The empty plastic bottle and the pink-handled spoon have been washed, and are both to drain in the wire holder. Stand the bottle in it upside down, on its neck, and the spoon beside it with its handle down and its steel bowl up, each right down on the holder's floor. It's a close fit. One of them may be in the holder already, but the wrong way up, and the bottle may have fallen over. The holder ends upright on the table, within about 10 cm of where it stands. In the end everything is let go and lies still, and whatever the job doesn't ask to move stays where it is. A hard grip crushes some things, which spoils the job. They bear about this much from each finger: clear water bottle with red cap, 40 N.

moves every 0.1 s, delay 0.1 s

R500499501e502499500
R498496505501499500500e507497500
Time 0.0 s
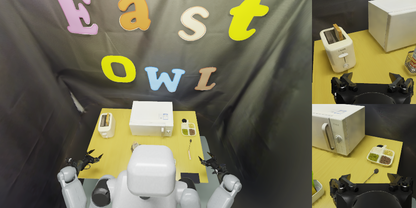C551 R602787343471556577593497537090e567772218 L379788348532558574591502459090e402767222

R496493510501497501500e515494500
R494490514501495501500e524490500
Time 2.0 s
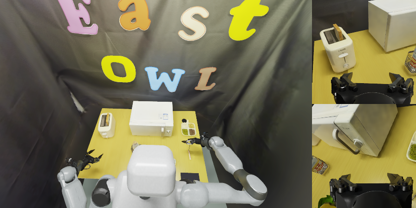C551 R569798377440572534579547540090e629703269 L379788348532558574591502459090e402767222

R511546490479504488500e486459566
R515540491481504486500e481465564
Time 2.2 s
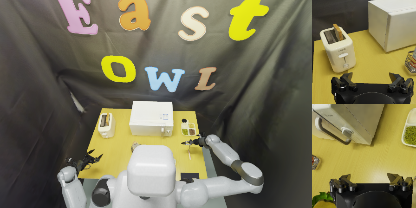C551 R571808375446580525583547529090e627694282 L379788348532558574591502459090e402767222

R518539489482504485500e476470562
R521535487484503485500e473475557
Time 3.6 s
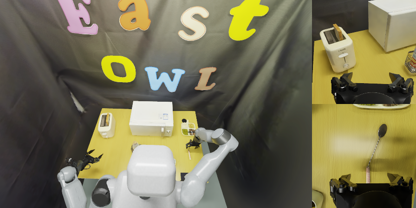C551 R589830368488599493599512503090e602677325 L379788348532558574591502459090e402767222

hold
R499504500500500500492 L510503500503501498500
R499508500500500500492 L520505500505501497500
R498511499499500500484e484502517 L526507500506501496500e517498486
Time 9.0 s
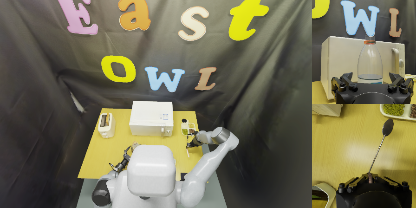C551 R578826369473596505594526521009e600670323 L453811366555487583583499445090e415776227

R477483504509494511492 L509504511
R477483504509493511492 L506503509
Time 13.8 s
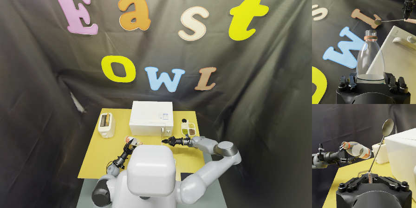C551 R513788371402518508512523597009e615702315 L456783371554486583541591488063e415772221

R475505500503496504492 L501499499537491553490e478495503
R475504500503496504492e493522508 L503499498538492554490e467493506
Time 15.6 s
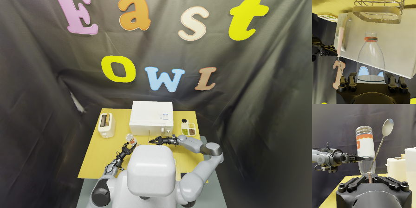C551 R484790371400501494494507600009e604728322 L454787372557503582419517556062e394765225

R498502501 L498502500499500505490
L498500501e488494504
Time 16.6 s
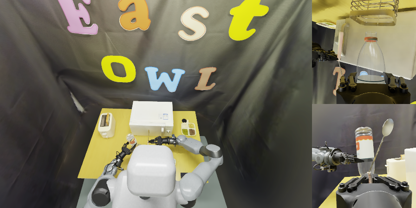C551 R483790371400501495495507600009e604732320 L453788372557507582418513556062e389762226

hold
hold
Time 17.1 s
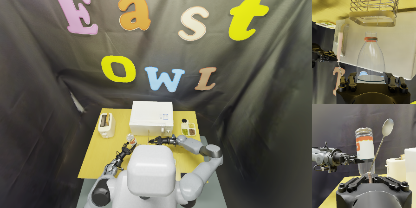C551 R483791371400501495495507600009e604732320 L453790372557507582418514555062e390763226

L500523500e492500509
L500524500e490499511
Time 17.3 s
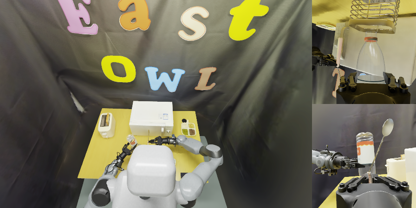C551 R483791371400501495495507600009e604732320 L453794372557507582418515555062e390764227

L500526500
L501526499
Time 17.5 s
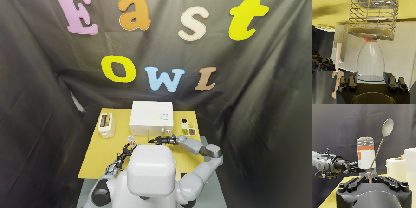C551 R483791371400501495495507600009e604732320 L453799372557507582418515555062e388764229

L500525500
L500515500e493500508
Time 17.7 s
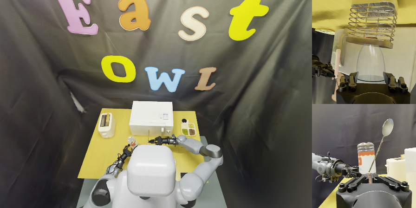C551 R483791371400501495495507600009e604732320 L453804372557507582418515555062e389765231

L500513500e491498509
L501514500
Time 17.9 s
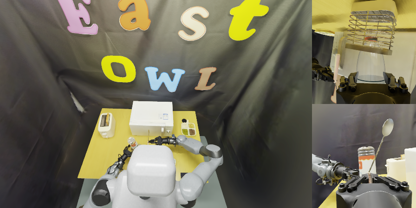C551 R483791371400501495495507600009e604732320 L453806372556507582418515555062e388765232

L501517499
L500509500
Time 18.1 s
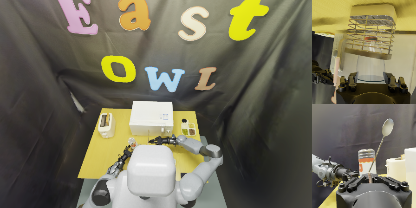C551 R483791371400501495495507600009e604732320 L453809372557507582418515555062e387766233

L500507500
L501506500e496499505
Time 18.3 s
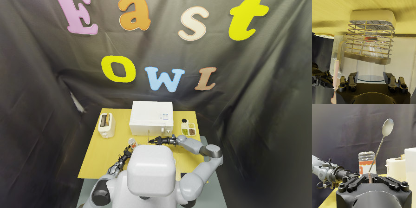C551 R483791371400501495495507600009e604732320 L453811372557507582418515555062e388766234

L501508499e495499505
L500507499
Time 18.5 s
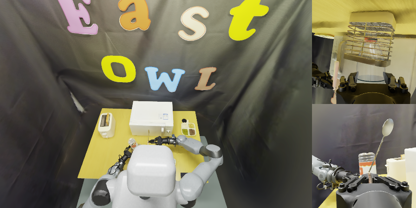C551 R483791371400501495495507600009e604732320 L453812372557507582418515555062e387766235

L499506500
L500505500
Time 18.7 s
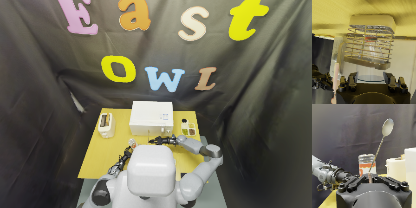C551 R483791371400501495495507600009e604732320 L453814372557507582418515555063e387766235

L501505500
L501504500
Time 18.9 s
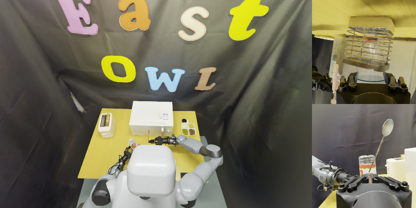C551 R483791371400501495495507600009e604732320 L453815372557507582418515555063e387767236

L501503500
hold
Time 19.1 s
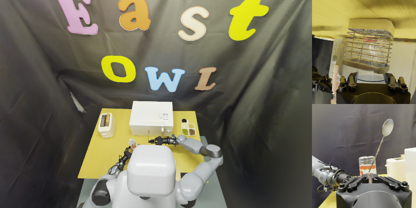C551 R483791371400501495495507600009e604732320 L453816372557507582418515555063e387767236

hold
hold
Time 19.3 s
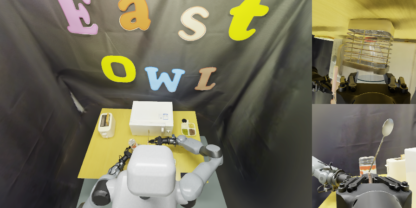C551 R483791371400501495495507600009e604732320 L453816372557507582418515555063e388767236

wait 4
L500500500500500500528
L500500500500500500528
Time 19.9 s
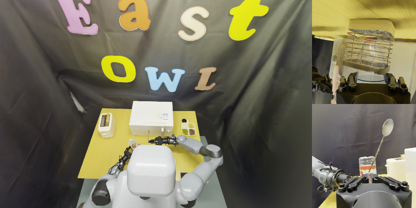C551 R483791371400501495495507600009e604732320 L453816372557507582418515555065e388767236

L500500500500500500522
L500500500500500500506
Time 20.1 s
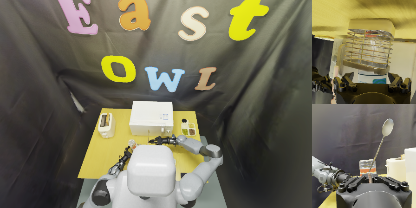C551 R483791371400501495495507600009e604732320 L453816372557507582418515555086e388767236

hold
hold
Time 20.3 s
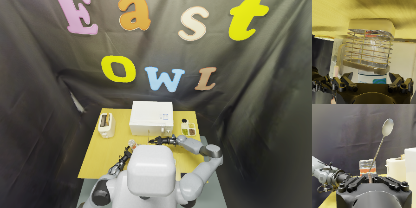C551 R483791371400501495495507600009e604732320 L453816372557507582418515555088e388767236

hold
L494497492
L488494484
L483488477
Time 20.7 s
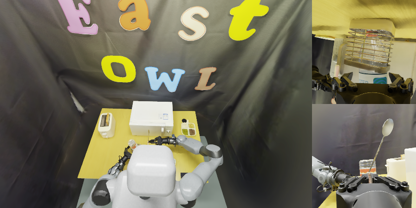C551 R483791371400501495495507600009e604732320 L452815370557507582418515555088e387766235

L482481476
L482477475
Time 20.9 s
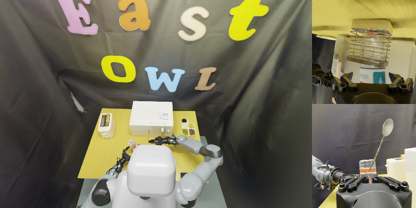C551 R483791371400501495495507600009e604732320 L449813365557507582418515555088e384761231

L481477475
L489486485
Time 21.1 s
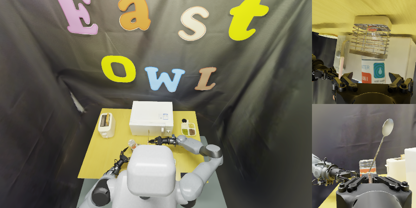C551 R483791371400501495495507600009e604732320 L445808360557507582418515555088e381755227

L496495495e502495492
Le505501496
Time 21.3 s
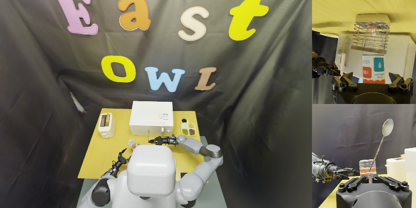C551 R483791371400501495495507600009e604732320 L444806357557507582418515555088e379752225

hold
hold
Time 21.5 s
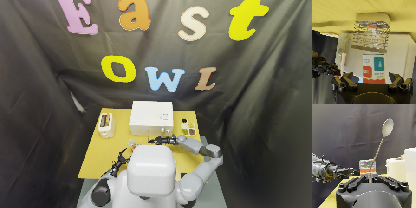C551 R483791371400501495495507600009e604732320 L444806357557507582418515555088e380752224

hold
R490501500501499500492
R480502500501498501492
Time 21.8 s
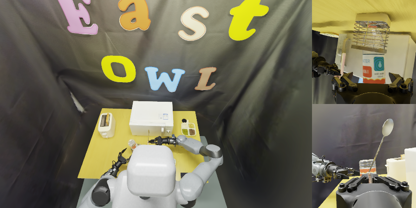C551 R483791371400501494495507600009e604732320 L443806357557507582418515555088e380752224

R472501500501497501492
R471502500501497501492
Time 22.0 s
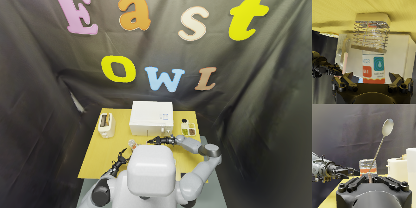C551 R479791371400501493493506600009e602733322 L443806357557507582418515555088e380752224

R471502501e485517506
R472502501500498500492e485518504
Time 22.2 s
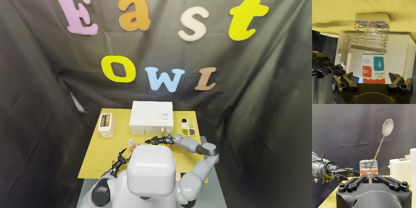C551 R473792371400501491491506599009e599735324 L443806357557507582418515555088e380752224

R475504501
R477508501
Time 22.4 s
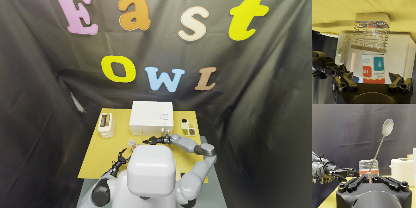C551 R468793371401501490490506599009e596738325 L443806357557507582418515555088e380752224

R485516500
R491521499
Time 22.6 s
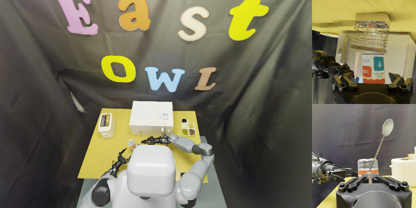C551 R465794371401501490490506599009e594740326 L443806357557507582418515555088e380752224

R496524499e488522495
R497522499e489523493
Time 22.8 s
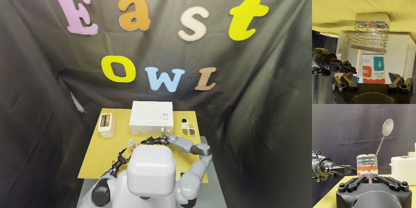C551 R464799371401501489490505599009e591743326 L443806357557507582418515555088e380752224

R498519501
R498519500
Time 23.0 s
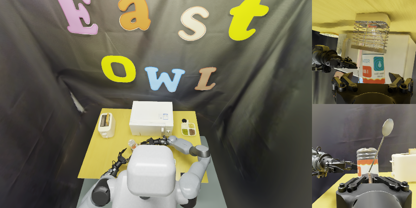C551 R464803371401501489489506599009e589747325 L443806357557507582418515555088e380752224

R498512499
R498510500
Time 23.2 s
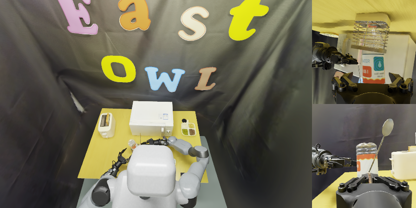C551 R464807371401501490490506599009e588749325 L443806357557507582418515555088e380752224

R499510501e492515493
R498512500e492517491
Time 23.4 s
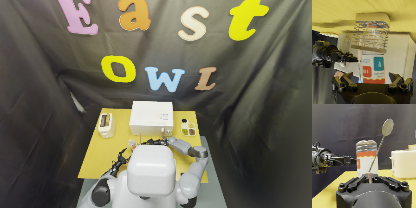C551 R464808371401501489489506599009e586751324 L443806357557507582418515555088e380752224

R498506501
R498505500
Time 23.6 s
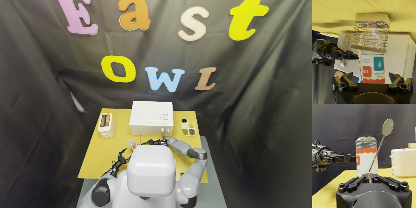C551 R464811371401501489490506599009e585754323 L443806357557507582418515555088e380752224

R499505500
R499506500e494511494
